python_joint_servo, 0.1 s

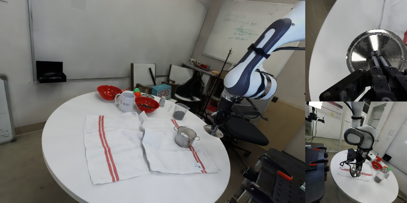R joints -24 30 -2 -140 10 172 -12, 414 -220 119, 2 0 -100, 40 92 1, 2. Camera 256 511 473, 56 -72 -41, -69 -68 25
arm.servo_j([-0.423, 0.515, -0.042, -2.449, 0.176, 2.995, -0.213])
arm.gripper.move(0.002)

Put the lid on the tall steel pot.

arm.servo_j([-0.306, 0.536, -0.084, -2.408, 0.170, 2.950, -0.108])
arm.gripper.move(0.000)
